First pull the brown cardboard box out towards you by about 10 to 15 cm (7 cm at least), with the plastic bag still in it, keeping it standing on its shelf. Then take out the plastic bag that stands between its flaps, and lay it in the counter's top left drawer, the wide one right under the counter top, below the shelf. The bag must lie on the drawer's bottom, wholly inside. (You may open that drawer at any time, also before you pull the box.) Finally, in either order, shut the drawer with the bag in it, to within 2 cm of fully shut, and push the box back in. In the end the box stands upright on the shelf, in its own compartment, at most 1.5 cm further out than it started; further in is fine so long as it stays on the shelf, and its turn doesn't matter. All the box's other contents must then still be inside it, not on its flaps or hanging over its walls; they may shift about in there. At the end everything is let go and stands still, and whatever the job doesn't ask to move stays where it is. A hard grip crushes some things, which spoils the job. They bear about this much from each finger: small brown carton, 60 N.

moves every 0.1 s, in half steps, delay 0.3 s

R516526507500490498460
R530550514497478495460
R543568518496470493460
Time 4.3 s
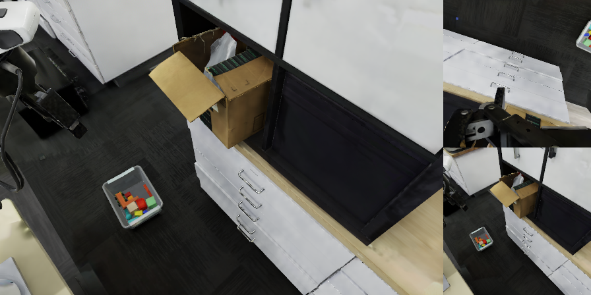C555 R429602338523597501419518556088e330540251

R551580520494466491460
R554582521496464491460
R552578522496464491468
R552578524496462491477
R552578524496460489486
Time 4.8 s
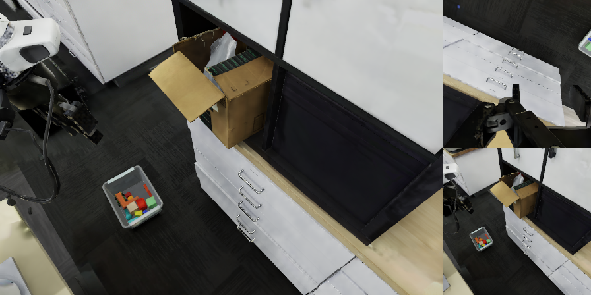C555 R434611340525597503413522544054e333539253

R550576524496462489495
R550578524496462489500
R552578526496462491500
R551576526496462491500
R552578526496462491500
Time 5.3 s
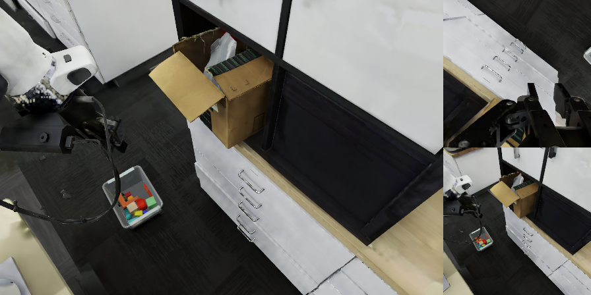C555 R443626344530595506407528523026e341535258

R555580527496462489500
R552578526496464489500
R552580526494462491500
R555580527494462491500
R555576527496462491500
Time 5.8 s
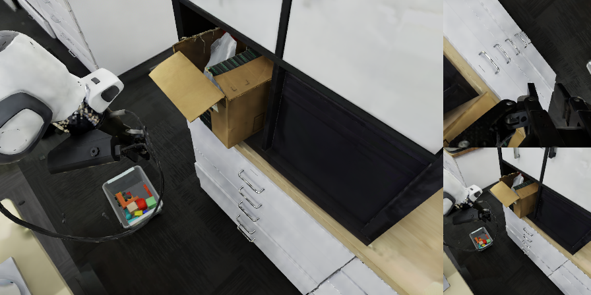C555 R452641348533594511406533501026e352533267

R559576528496462489500
R564578529495462487500
R564574531493464487500
R566576533493464487500
R569578536496464489500
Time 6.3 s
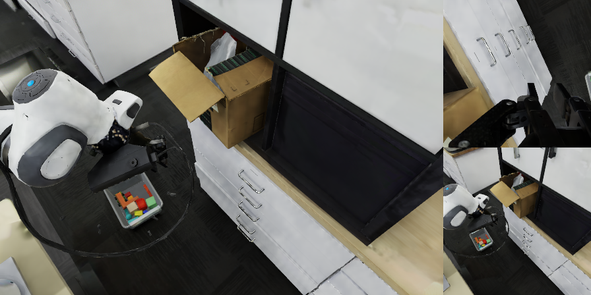C555 R459656351535592516410538479026e365533279

R571580536496464489500
R573582538498468488500
R575582537497472486500
R576582539499474488500
R560558532500482490500
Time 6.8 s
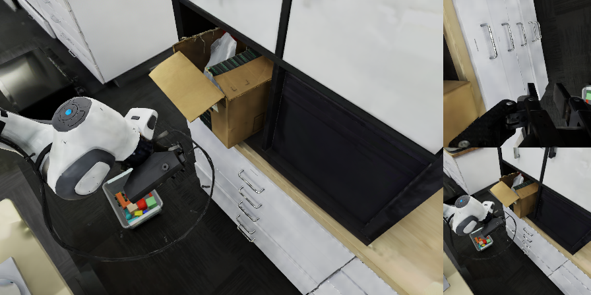C555 R468672355536591522420542457026e381538294

R563558536502484489500
R566556539502484489500
R569564545503484487500
R559550537504488489500
R561556538504490489500
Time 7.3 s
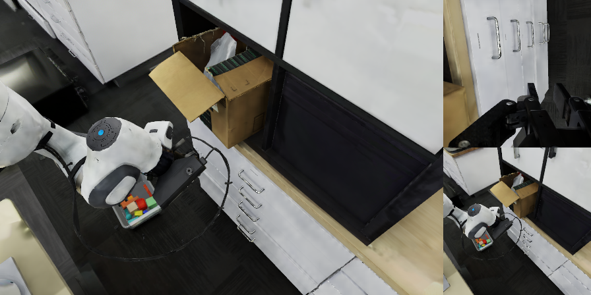C555 R476684359537589524427545448026e394546303

R566558541504492489500
R573562544505492487500
R561548536504492489500
R563552538506494489500
R568554543505496487500
